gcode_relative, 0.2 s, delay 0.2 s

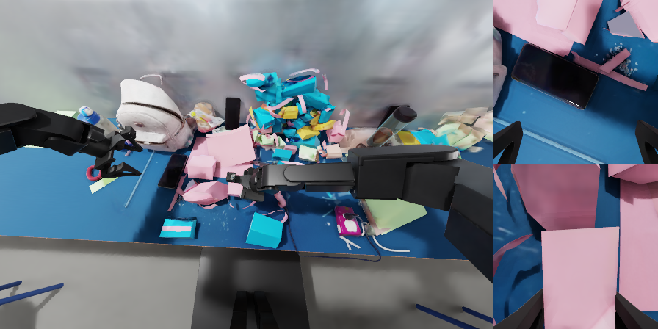R 426 37 64, 15 49 -86, 99 -10 12, 50. L 475 376 176, 12 -40 -91, -96 -29 0, 90. Base. Camera 218 26 602, 50 0 -87, 1 -100 0

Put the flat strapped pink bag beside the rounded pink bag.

T1 G91 G1 X-0.7 Y-0.3 Z-6.9 A0.0 B0.0 C0.0 S47.7
T2 G91 G1 X0.0 Y0.0 Z0.0 A0.0 B0.0 C0.0 S91.8
